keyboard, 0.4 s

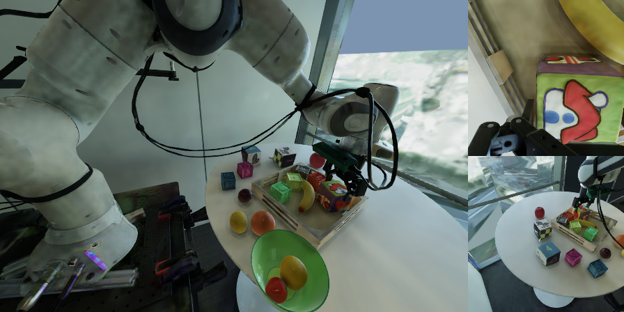R 372 365 419, 0 100 0, -18 0 98, 88. Camera 427, 1 48 88, 100 -2 0

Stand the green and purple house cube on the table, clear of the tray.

> d1 f1 x40
